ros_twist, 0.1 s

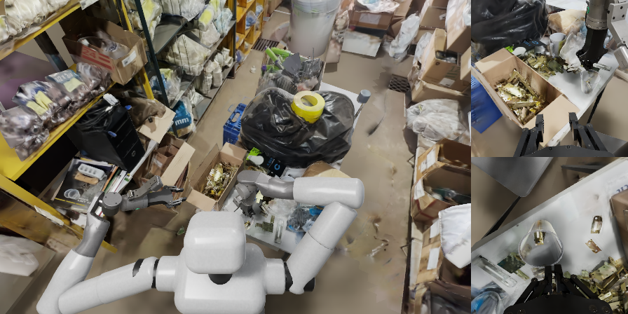R 283 -83 119, 0 0 -100, 76 65 0, 4. L 303 176 245, 36 -84 -40, -92 -39 0, 35. Camera -138 -31 1199, 55 0 -84, 2 -100 2

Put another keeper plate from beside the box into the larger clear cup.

right_twist: {linear: {x: 0.015, y: -0.001, z: 0.011}, angular: {x: -0.02, y: -0.04, z: -0.01}}
right_gripper: {position: 0.004}
left_twist: {linear: {x: 0.000, y: 0.000, z: 0.000}, angular: {x: 0.00, y: 0.00, z: 0.00}}
left_gripper: {position: 0.036}
